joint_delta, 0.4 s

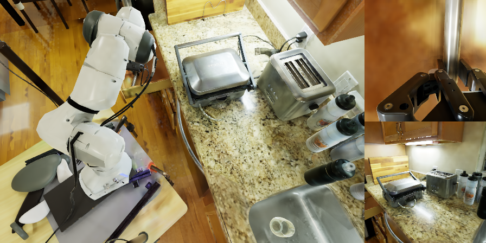R joints 28 62 23 -96 -42 150 34, 394 488 -155, 0 0 -100, -68 74 0, 21. Camera 90 -339 871, 27 33 -90, 77 -64 0

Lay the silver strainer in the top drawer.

R500501499500500501500519
